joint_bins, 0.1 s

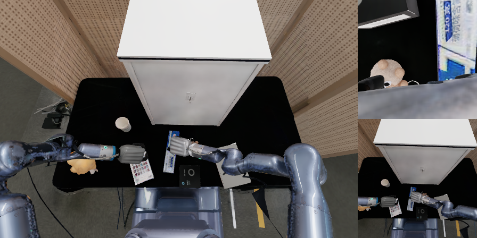R joints 61 -89 14 -84 -90 15 -45, 356 -40 90, -2 -16 -99, 24 96 -16, 90, tips -12 81 134, -17 156 142, -21 85 84, -35 80 71, -51 87 61. L joints -72 -71 33 -78 123 61 15, 335 188 127, 38 20 -90, -15 -95 -27, 89, tips -17 84 133, -12 158 137, 6 84 83, 22 84 71, 39 90 64. Camera 193 -25 891, 38 0 -93, -1 -100 0

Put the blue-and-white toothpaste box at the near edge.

124 133 125 126 121 134 135 253 128 128 128 128 128 128 128 128 128 128 128 128 128 128 128 125 126 126 126 125 122 128 230 128 128 128 128 128 128 128 128 128 128 128 128 128 128 128
